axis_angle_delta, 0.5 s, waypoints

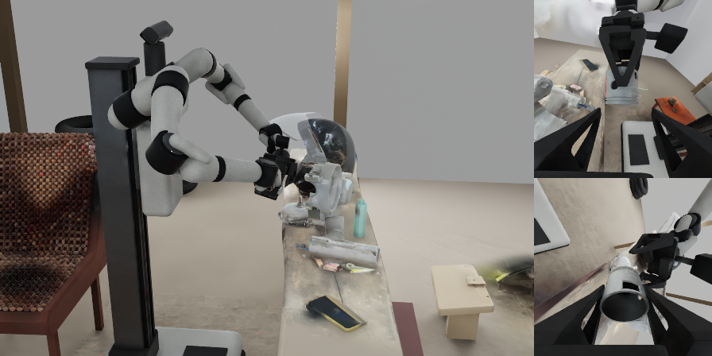R 322 -2 188, -5 82 -56, 27 56 79, 58. L 320 57 179, -10 -95 -30, -98 5 17, 77. Camera 509 -1747 851, -11 93 -34, 99 11 0

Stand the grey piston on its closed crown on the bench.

right position: 4.2 -5.5 -3.5; rotation: -0.72 0.28 -0.64 33.5; gripper: 5.0
left position: -2.8 18.0 2.5; rotation: 0.89 -0.09 0.44 30.1; gripper: 7.9
